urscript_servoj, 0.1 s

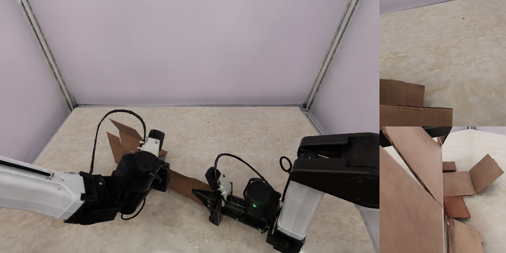R joints 57 127 31 88 -3 2, 237 -14 61, 49 86 -14, 86 -50 -5, 1. L joints -62 96 43 23 -41 -20, 294 85 131, 88 -26 -39, -30 -96 -2, 0. Camera -86 4 580, 76 0 -65, 0 -100 0
servoj([0.9973, 2.2115, 0.5363, 1.5367, -0.0553, 0.0353]) # right
rq_move(252) # right
servoj([-1.0815, 1.6842, 0.7432, 0.4082, -0.7186, -0.3410]) # left
rq_move(255) # left

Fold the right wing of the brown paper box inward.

servoj([0.9973, 2.2115, 0.5361, 1.5362, -0.0537, 0.0353]) # right
rq_move(255) # right
servoj([-1.0503, 1.7312, 0.7810, 0.4702, -0.7113, -0.3177]) # left
